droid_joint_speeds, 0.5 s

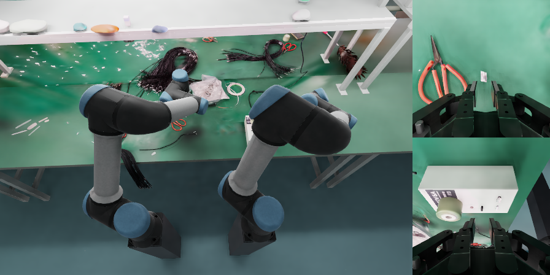R joints -225 -74 110 -91 -59 37, 466 -346 129, 3 71 -70, -100 4 0, 22. L joints -207 -56 96 -129 -90 -72, 630 75 39, 0 0 -100, 71 -71 0, 21. Camera -182 -23 1049, 53 -1 -85, -4 -100 -1

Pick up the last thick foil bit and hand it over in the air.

[0.00, 0.00, 0.00, 0.00, 0.00, 0.00, 0.74, 0.00, 0.02, 0.00, -0.02, 0.00, 0.00, 0.75]
